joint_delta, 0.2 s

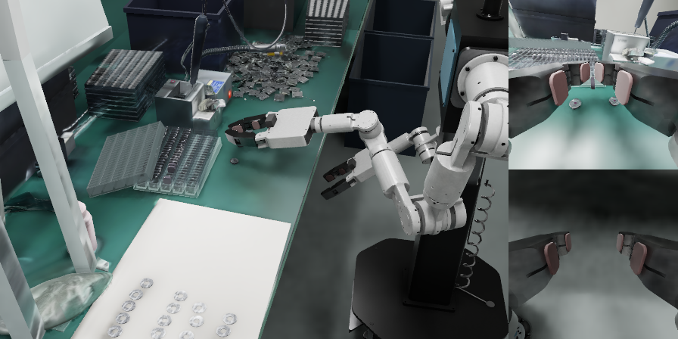R joints 77 -105 105 58 -59 8 -144, 410 -438 -418, 74 0 -67, 0 -100 0, 101. L joints -94 -106 156 -89 65 66 -70, 706 13 87, 95 -13 -29, -12 -99 7, 20. Torso joints 189. Base. Camera 303 1677 1165, 15 -80 -58, -98 -19 0

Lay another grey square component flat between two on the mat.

L509498499507508490497500 B500500500
